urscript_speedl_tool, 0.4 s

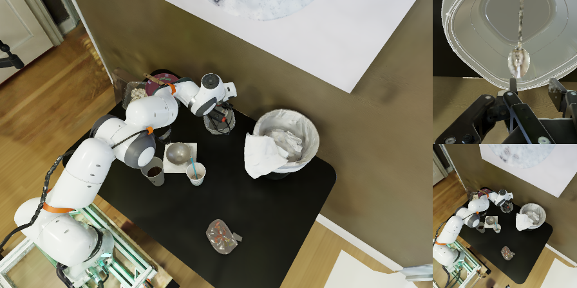R 56 1162 832, 17 93 32, -86 -2 52, 42. Camera 1291, 2 88 47, 100 -2 0

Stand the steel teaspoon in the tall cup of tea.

speedl(in_tool([0.001, -0.001, -0.001, 0.01, 0.01, 0.01]), a=5)
rq_move(133)
